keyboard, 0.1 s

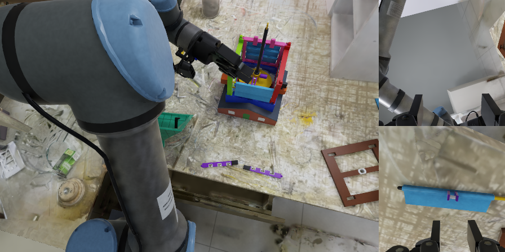R 642 804 393, -54 84 2, 10 9 -99, 26. L 85 563 382, 78 14 -61, 5 96 29, 55. Camera 885, -12 91 40, 99 13 0

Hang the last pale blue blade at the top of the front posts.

R> d2 f1 x1
